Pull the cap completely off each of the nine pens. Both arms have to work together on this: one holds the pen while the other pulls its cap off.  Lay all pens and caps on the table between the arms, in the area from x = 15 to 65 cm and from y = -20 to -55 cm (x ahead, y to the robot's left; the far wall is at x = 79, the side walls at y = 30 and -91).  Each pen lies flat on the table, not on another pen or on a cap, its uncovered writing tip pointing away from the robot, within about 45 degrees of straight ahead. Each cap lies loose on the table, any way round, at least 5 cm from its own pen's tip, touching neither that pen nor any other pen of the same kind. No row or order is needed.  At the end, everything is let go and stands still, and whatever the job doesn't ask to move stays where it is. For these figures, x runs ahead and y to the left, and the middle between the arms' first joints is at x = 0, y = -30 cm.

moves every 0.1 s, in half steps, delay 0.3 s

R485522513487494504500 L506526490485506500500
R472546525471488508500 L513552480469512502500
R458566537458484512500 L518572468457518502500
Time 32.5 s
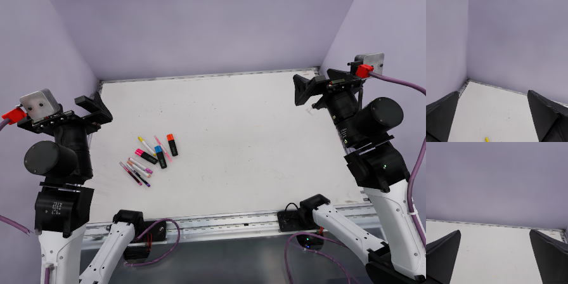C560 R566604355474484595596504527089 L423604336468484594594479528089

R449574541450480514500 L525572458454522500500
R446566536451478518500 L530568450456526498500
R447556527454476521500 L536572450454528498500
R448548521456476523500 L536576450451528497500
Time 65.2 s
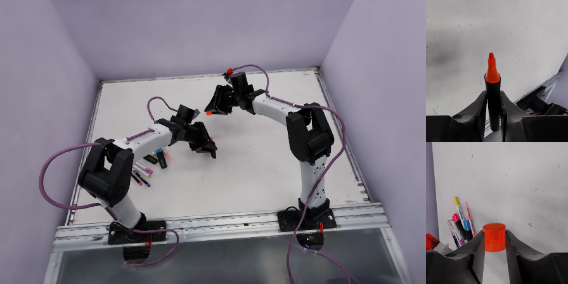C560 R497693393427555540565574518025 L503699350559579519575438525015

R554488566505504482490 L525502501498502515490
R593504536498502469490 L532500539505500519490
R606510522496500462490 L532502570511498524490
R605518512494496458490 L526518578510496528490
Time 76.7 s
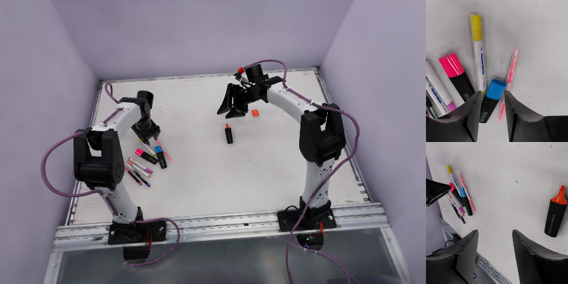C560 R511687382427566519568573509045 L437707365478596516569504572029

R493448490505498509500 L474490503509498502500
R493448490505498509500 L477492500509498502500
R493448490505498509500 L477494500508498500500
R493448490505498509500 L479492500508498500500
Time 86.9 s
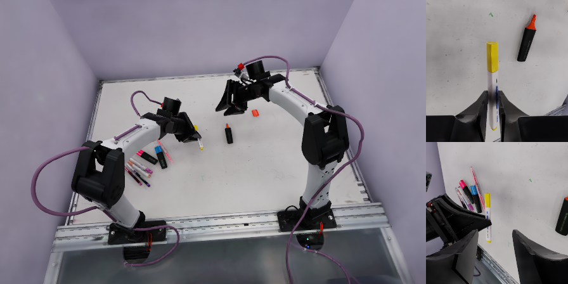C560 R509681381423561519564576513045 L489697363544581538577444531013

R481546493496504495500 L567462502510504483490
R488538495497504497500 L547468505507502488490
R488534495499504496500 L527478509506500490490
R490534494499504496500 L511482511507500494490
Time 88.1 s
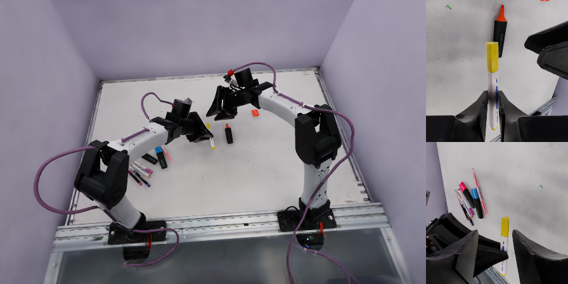C560 R500687380422560519563577514045 L499695363552575542573436524013

R503526495496504495500 L507486504505504496490
R503522495 L507484504505504496490
R501516496 L507486504505504496490
R501514496 L507486504505504496490
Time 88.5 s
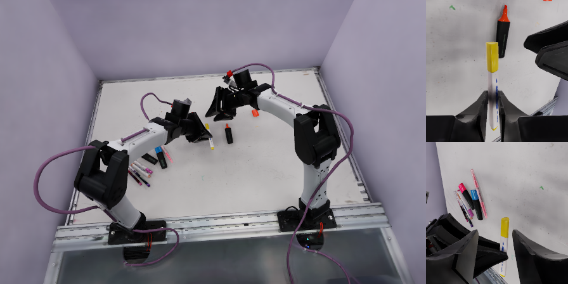C560 R499688379423560519563576513045 L498695363551575542573436524013

R500514494 L507484504505504496490
R501514496 L507486504505504496490
R500514494 L507486504505504495490
R500514494 L507486504505502495490
R500514494 L508484506505502495490
R501514496 L507484504505504495490
R500514494 L508484506505504495490
R501512496 L508484506505502495490
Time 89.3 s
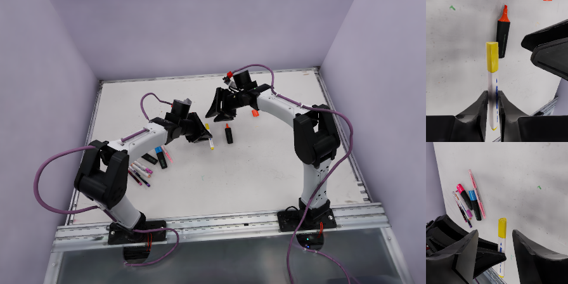C560 R500689380423561520564576513045 L498695363551575542573436524013

R501512496 L508484506505504495490
R501512496 L510484506505504495490
R501512496 L509484504505504495490
R501512496 L509484504505504495490
R501510496 L509484504505504495490
R501512496 L509484504505504495490
R501508498 L509484504505504495490
R499506498 L509484504505504496490
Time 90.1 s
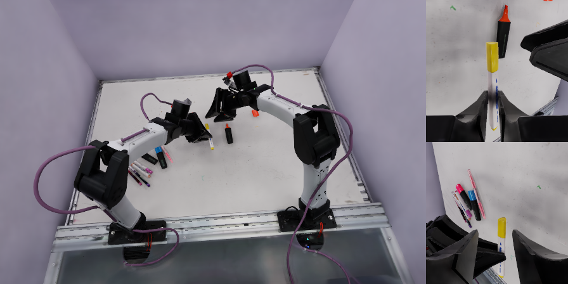C560 R500689379424561520564576512045 L498696363551575542573436524013

R499506498 L507486504
R499506498 L505486503
R499506498 L505488503
R496520493 L502492501501500498490
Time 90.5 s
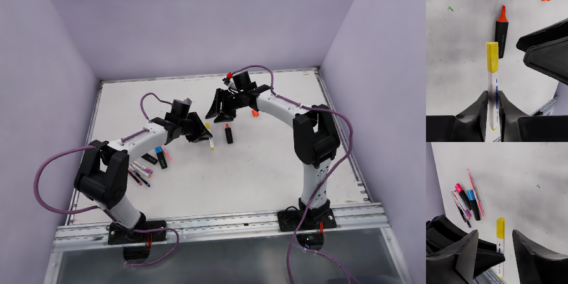C560 R500690379424562520564576512045 L498695363552574542573436523013

R490536486 L502498499500500500490
R477546486
R464544489
R471524500502500501460
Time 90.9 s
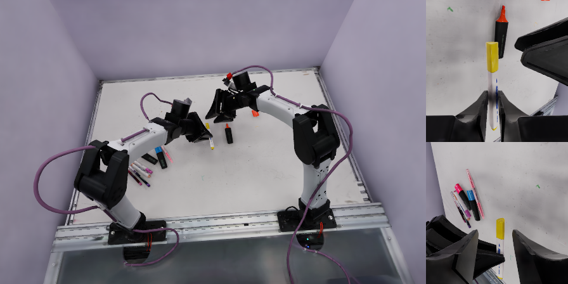C560 R499691378424562520565575512045 L498695363552574542573436523013

R483510505505502503460
R496498507505502503467
R503496510504502501489
R505496509504502501489
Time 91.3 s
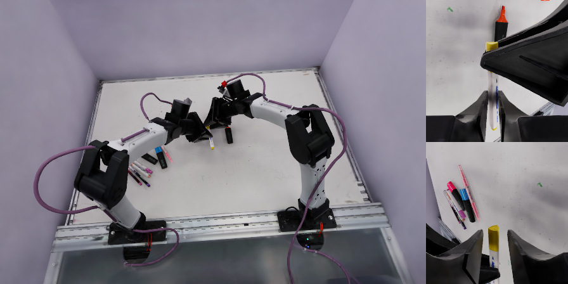C560 R495698375424563517565575511022 L498695363552574542573436523013

R504496507504502501489
R506488528511506501490 L505504482493504498490
R507480546519510503490 L510512462485510498490
R509468568528516505490 L514520440477514498490
R510458589535520507490 L518526416468520497490
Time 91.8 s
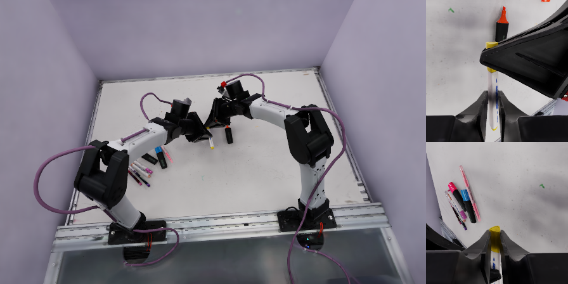C560 R494698376424562518564576512012 L498695363552574542573436523013

R509444607544524508490 L520532395458524497490
R513432627553530510490 L524540371449530496490
R518418647561534512490 L526542349441534496490
R515418629553528512490 L520540365448528498490
R515418604543524511490 L510526395458520499490
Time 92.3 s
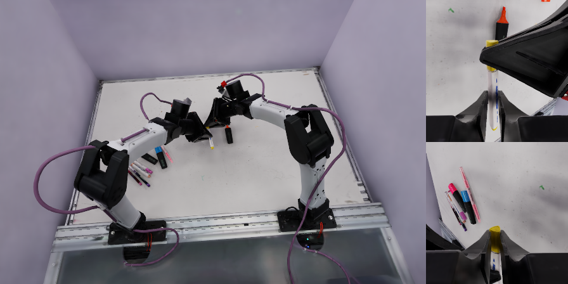C560 R494698377424562521565575512012 L499695362553575540573436523013

R500430598531516508490 L505516422473512499490
R489440603525510508490 L506512426479508500490
R520460586515506496490 L532508437490506515490
R556486553505502482490 L556496455502502529490
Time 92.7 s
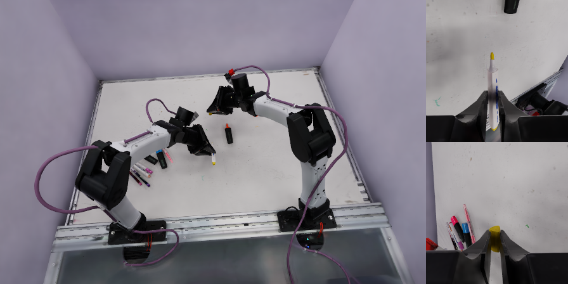C560 R497693393427554543565573518012 L501699346558580517575440527013

R595506519498502469490 L577486478511498540490
R605508504496500464490 L583486506515492548490
R604506492497496459490 L572504521515486554490
R602494486499494459490 L560522521512484559490
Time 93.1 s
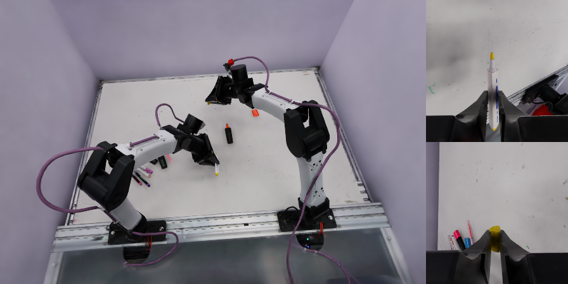C560 R498690403429552547566572521012 L507701337553584510581446524013

R604484485501494460490 L550530515513484561490
R604476485502494462490 L547530514513486563490
R605474483502492462490 L542536515515486562490
R608476484502492462490 L535542513516486564490
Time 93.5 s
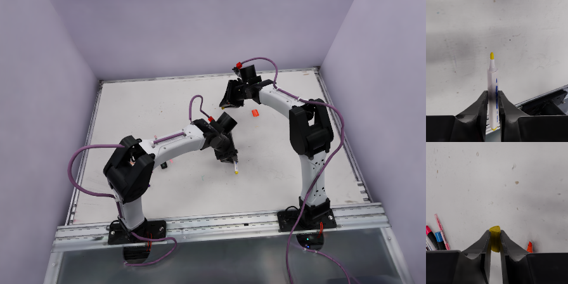C560 R512699402440568542579559516012 L524700339536592517590461519013

R605480483502492462490 L517558508515486560490
R605482483499492461490 L504568505514488556490
R603488482499492461490 L481562499508490543490
R602492480497492461490 L471548502507492531490
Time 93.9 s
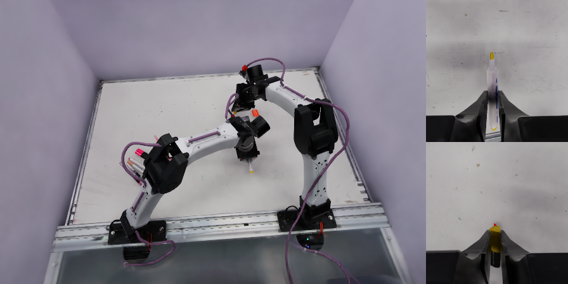C560 R526703399452580537588545516012 L538706342513596525597482518013

R601502482497492461490 L467528501505492519490
R598510479495492460490 L478514504508494512490
R576504483496492470490 L480512502505494511490
R565518480496494478490 L482514501505494509490
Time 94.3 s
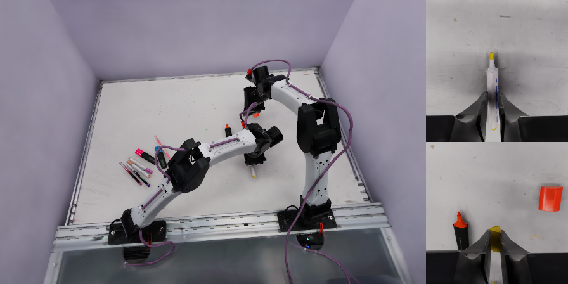C560 R539706396465588532594531517012 L540717342497596527598498520013

R556528478496496487490 L482516501505494509490
R554536479497498490490 L481518499505496509490
R542516493503498495490 L481516499505496511490
R527504507508498498490 L481516499505496511490
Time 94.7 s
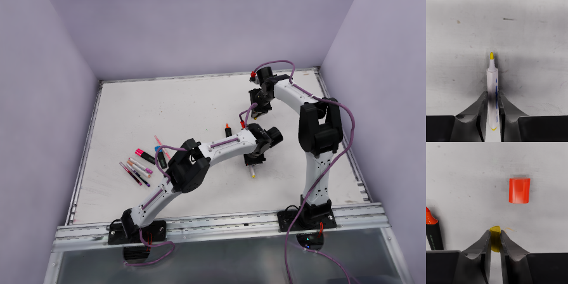C560 R548709394475592530596520520012 L540718342496596528598498520013

R518500514510498499490 L481518499503496510490
R515502510508498500490 L481518499503496510490
R516506506506498498490 L481518499503496510490
R516506506 L481520499503496510490
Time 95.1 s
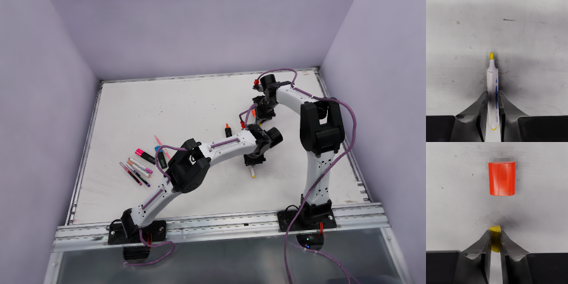C560 R553716391477594527597518519012 L540718343496596528598498521013

R516508504 L481520499503496510490
R518510503 L481520499503496510490
R517514501 L481522499503496510490
R517510501 L481522499503496510490
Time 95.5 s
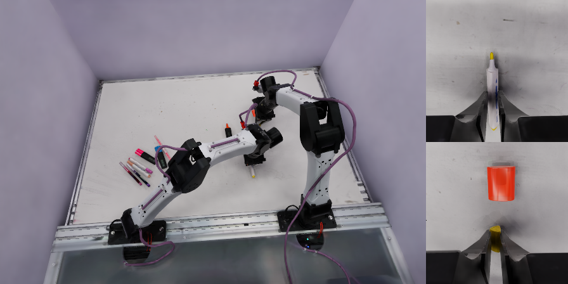C560 R553718392477593529596518520012 L540719343496596528598498521013

R517508501 L483522499503496510490
R517508501 L481520499503496510490
R516508500 L481520497503496510490
R518508497 L481520497503496510490
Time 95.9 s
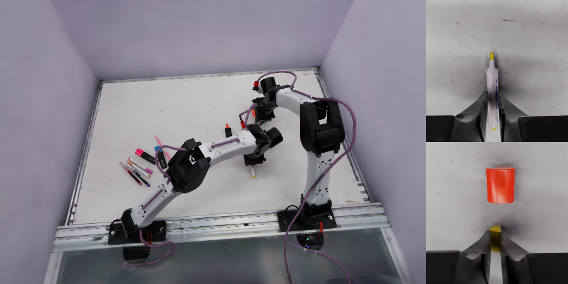C560 R553719392477593530596518520012 L540719343496596528598498521013

R518508497 L481520497503496510490
R518508497 L481520497503496510490
R518508497 L481518497503496510490
R518508497 L481518497503496510490
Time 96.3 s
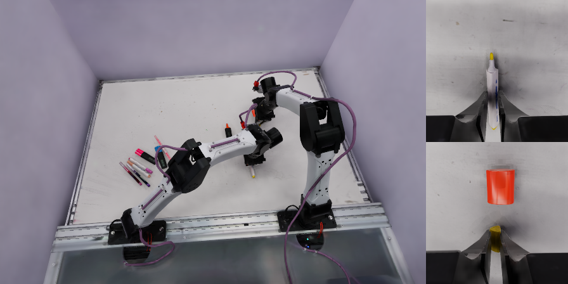C560 R553719393476592530596518520012 L540719343496596529598498521013

R514502498 L485508498503496510490
R508496498 L489496499503496510490
R508492498499500496519 L489492499503496510519
R508488498499500496519 L489488499503496510519
R510468499499500496517 L487470497503496510517
R514452498 L487454497503496510500
R516422498 L487432497503496510500
R511396501 L484418496501496512500
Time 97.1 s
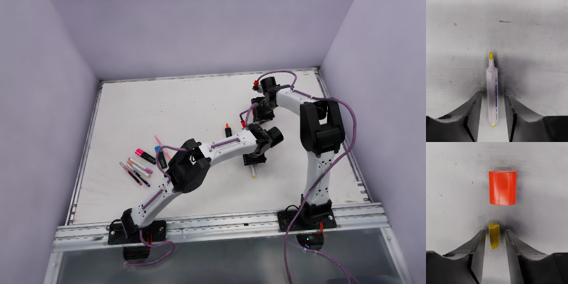C560 R552718393475592530596519521028 L541718343497596529598497521029

R498380501500500508517 L455430494499488513514
R486374494499500519517 L425446490496480516514
R468380482497500528512 L391470489493474519510
R451388474495500535500 L385458497497472511500
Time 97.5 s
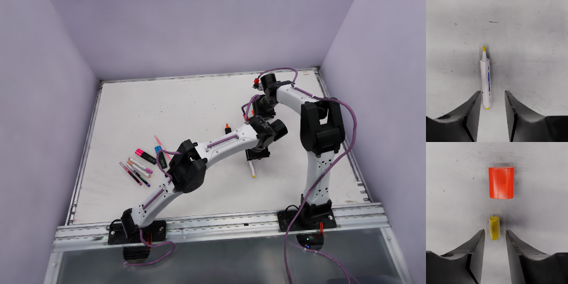C560 R553713393477593528596518520031 L543706345500595531598494521032

R437396468494502539500 L386442509503468503500
R429400468493502541500 L396438515505468496500
R423400470493502543500 L407448516507470496500
R413398470496500545500 L408464511506470498500
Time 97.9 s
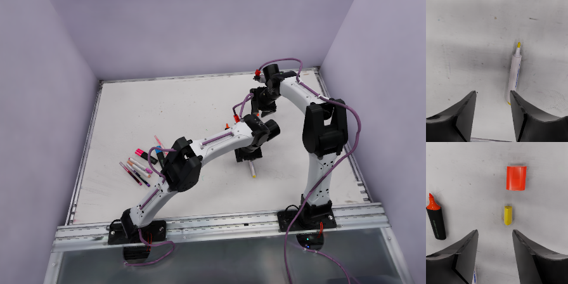C560 R549703392468591527594527520045 L530706342488596524596504529043

R408398468496500547500 L407474509504470499500
R406398468496500547500 L405476508504470499500
R405400471496500547500 L405474508504470499500
R405406473496500547500 L404474506504470499500
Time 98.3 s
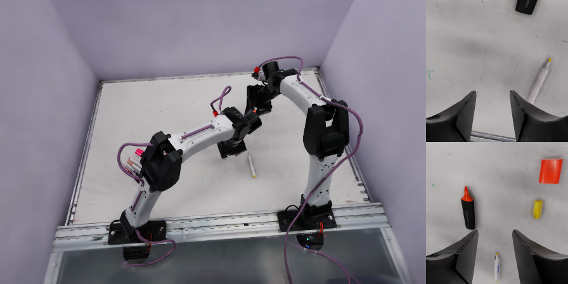C560 R540697389455586523589543516045 L516701344486596523591503542043

R403416471496500547500 L406476506504472499500
R403420471496500547500 L405480504504472501500
R404432469497500542500 L405482502504472501500
R404442469499498540500 L403484502502472501500
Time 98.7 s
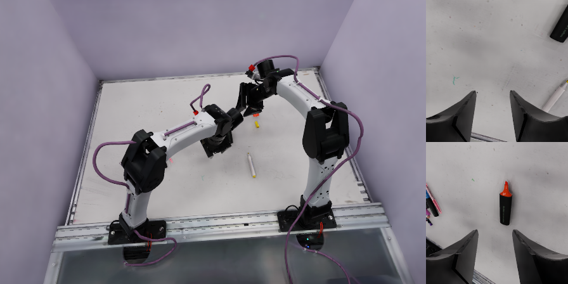C560 R528690386440578521580558513045 L503700346484596521584503554043

R430448478500498531500 L401486503502472501500
R457448487502498522500 L401488503503472503500
R478446496505500517500 L402492500503472503500
R489450497506500513500 L404492498503474503500
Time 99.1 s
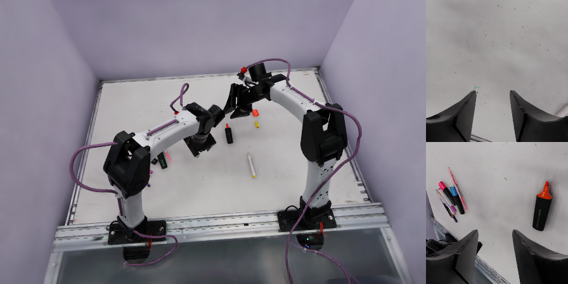C560 R515688382430569518571570510045 L489699348482596519577502564043

R491452496505498511500 L404494498504474505500
R493454491505498511500 L402494498504474505500
R493456491505498509500 L402496498502474506500
R493456491505498509500 L399500497502476508500
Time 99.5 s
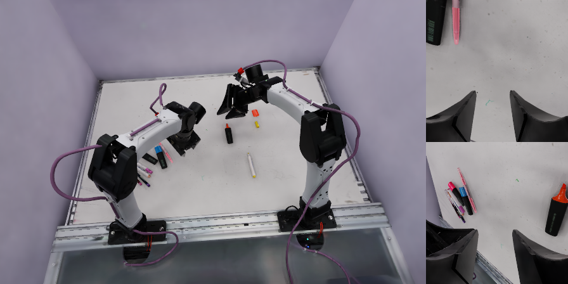C560 R511687382427566519568573510045 L475699350479596517567502574043

R495456491505498509500 L401502496502478508500
R495456491505496509500 L401504495502480508500
R495456491505496509500 L401504496503480510500
R495456491505496509500 L402506498503480510500
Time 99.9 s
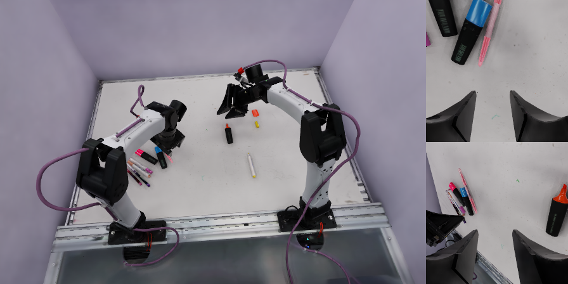C560 R511687382427565519568573509045 L461700351477596514555501584043

R495456491507496509500 L431504497503486510500
R495456491507498509500 L436506495501494510500
R496458493507498509500 L442506493501500510500
R496466493504498507500 L440508492500502508500
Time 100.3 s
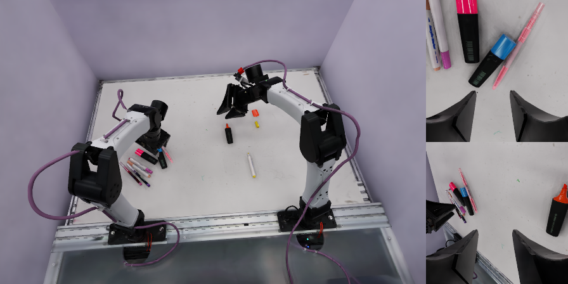C560 R511687382426565519567573509045 L448702352475596511544500590043

R496472493502498506500 L447504490500500508500
R496476493 L460506490500502508500
R496476493 L471508492500504506500
R496476493 L473510491498504507500
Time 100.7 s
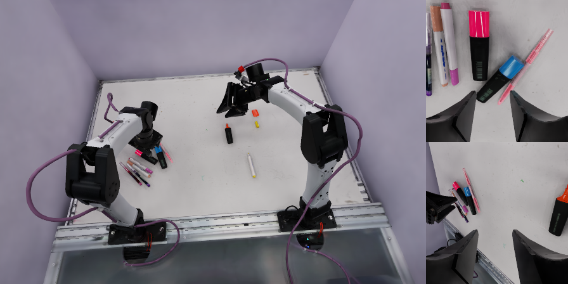C560 R511685382426564520566574511045 L440705353474596511541500591043

R496476493 L474510491498502507500
R496476493 L474510489498500507500
R496476493 L475512486497500505500
R496476495 L475514486495500505500
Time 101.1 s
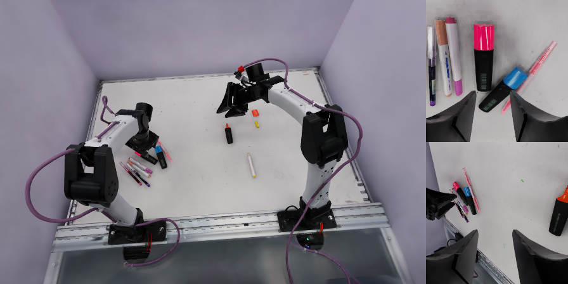C560 R511685382425564520566574511045 L437707354474596512542500591043

R498478494 L478512488497500505500
R499484496 L484508488495502505500
R499490498 L487506485495502505500
R499494498 L490504486495502505500
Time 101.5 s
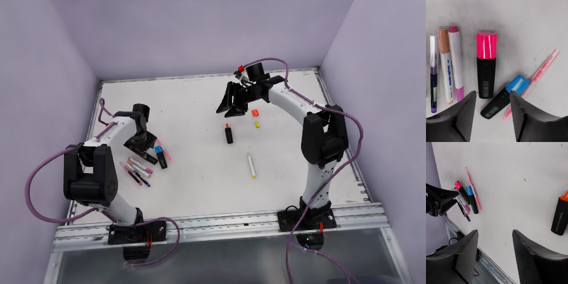C560 R510683381425563519565575511045 L435708354474596513542499591043

R499494498 L489504484495500504500
R500494500 L491504484495500504500
R500494500 L491504482493500504500
R499494498 L491504482493500504500
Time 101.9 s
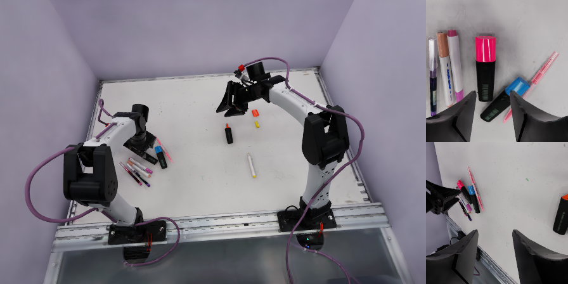C560 R510682381424562519565575512045 L434709354474595514542498591043

R500494500 L491504482493500504500
R500494500 L491504482493500504500
R500494500 L491504482493498504500
R500494500 L491504482493498504500
R500494500 L493504481493498504500
R500494500 L493504481493498504500
R500494500 L493504481493498504500
R500494500 L493504481493498504500
R500494500 L493504481493498504500
R499494502 L493502483495500504500
R499494502 L492502488
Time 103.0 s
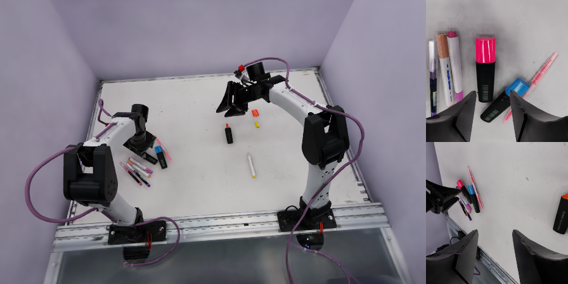C560 R510682381424562519565575511045 L434709354474595514543498590043

R499494502 L494500493
R499494502 L493496498
R499494502 L493496498
R499494502 L494496500
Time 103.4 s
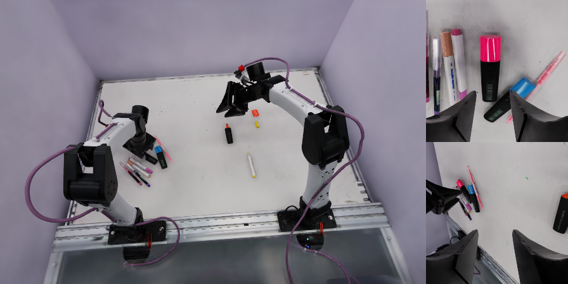C560 R510682381424562519565575511045 L434710353473596512543500590043

R499494502 L494496500
R499494502 L494496500
R500496500 L494496500
L494496500
L496496499
L498496499
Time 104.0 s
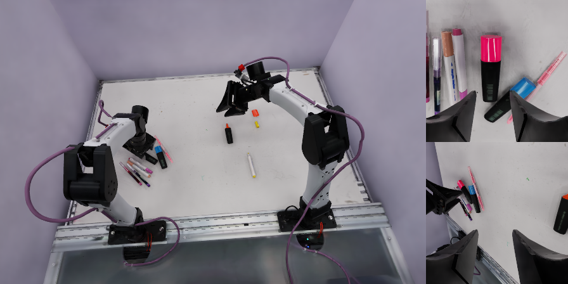C560 R510682381424562519565575511045 L434710353473596512543501591043

L498496501
hold
hold
L503506497501506502500
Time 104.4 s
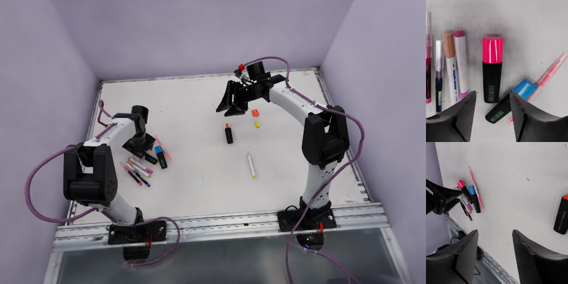C560 R510682381424562519565575512045 L433710352472595512542501591043

L507514494501512502500
L507530494502510501500
L505536503504508499500
L506534513508504500500
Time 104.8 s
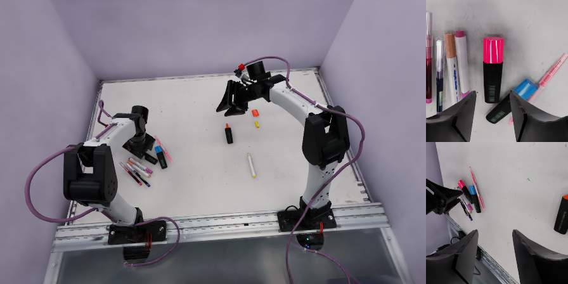C560 R510681381424562520564576512045 L433710352472595511543502590043

L505530519508504500500
L507524517506502498500
L506526515
L506526513
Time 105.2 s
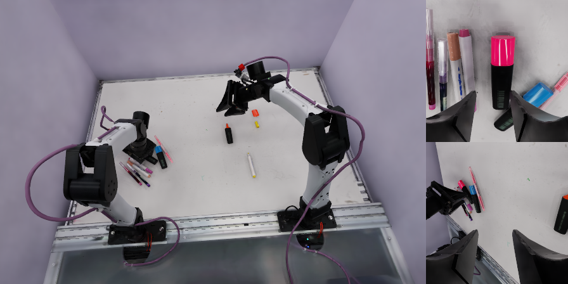C560 R510681381424562520564576512045 L433715349472595510545504589043

L507526509
L506528507
L507528509
L507528509
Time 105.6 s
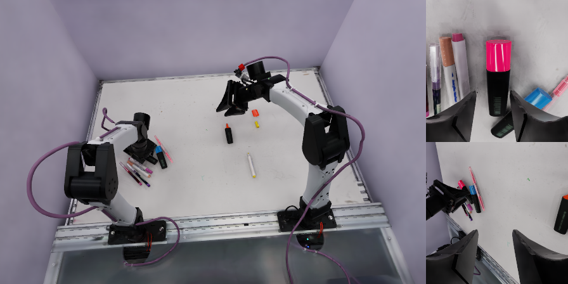C560 R510681381424562520564576512045 L433717350472595512546502589043

L507524509
L507524509
L506522507
L506524507
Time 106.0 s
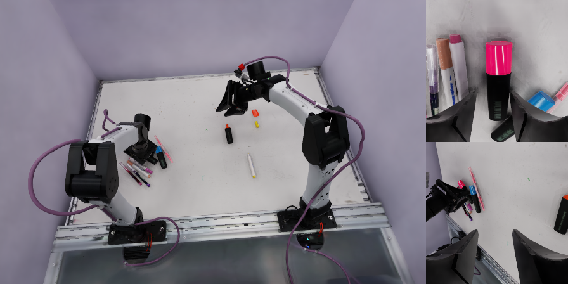C560 R510681381424562520564576512045 L433719350472595512546502589043

L506522507
L506524507
L506524507
L506524507
L505522505502502499460
L505522505500502500460
L506522500498502499470
L505522496498500499475
L505522496498500499475
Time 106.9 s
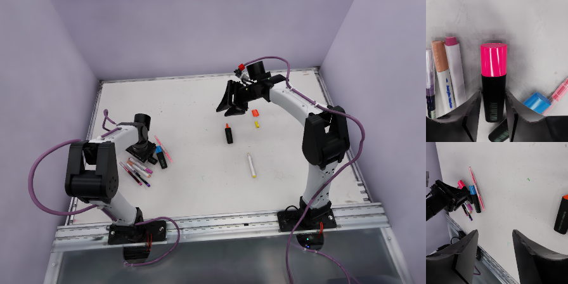C560 R510681381424562520564576512045 L433719351472595514546500589028

L505522496498500499475
L505494496
L505464496
L505436496
L505406503
L506416515
L523422516
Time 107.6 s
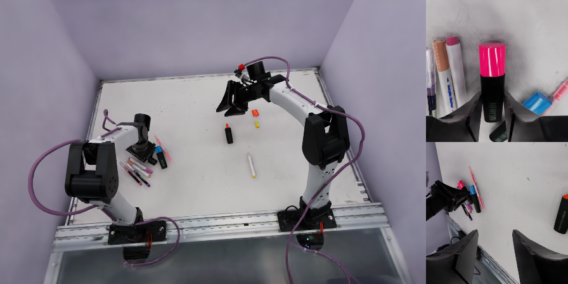C560 R510681381424562519565576512045 L433718350472595512546502589026

L540434510
L566442513501512489490
L583444522506520478490
L591458522510528468490
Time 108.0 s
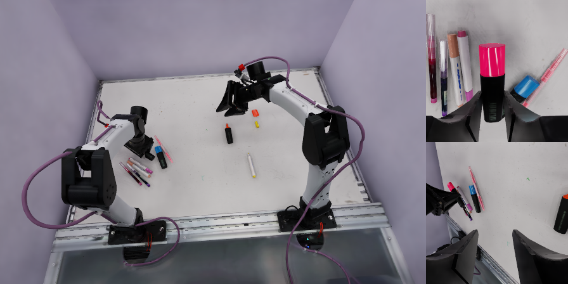C560 R510681381424562519565576512045 L433707351472595513547502588026

L602462523510532462490
L612460531517538458490
L619454539521540457490
L594458538521530465490
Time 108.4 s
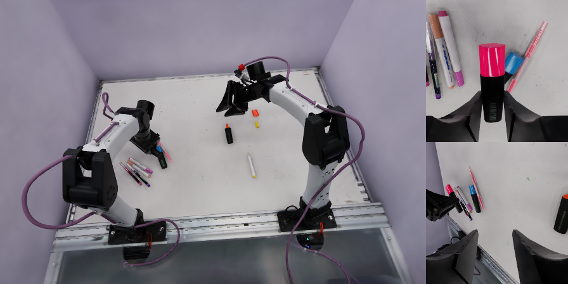C560 R510681381424562519565576512045 L442702352479597515554499584026

L596454546525530464490
L603452548529532463490
L589454544528528467490
L600452547532530464490
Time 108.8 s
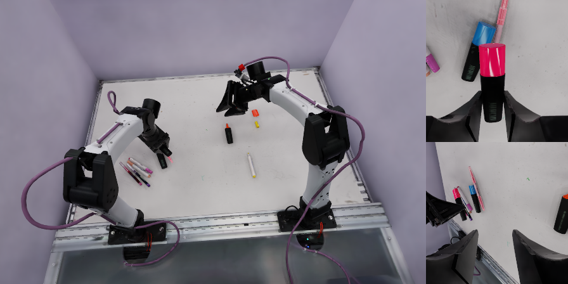C560 R510681381424562519565576512045 L454700353496598519565488575026

L605450548533532462490
L590454541530528467490
L600454538532530464490
L604456539533532464490
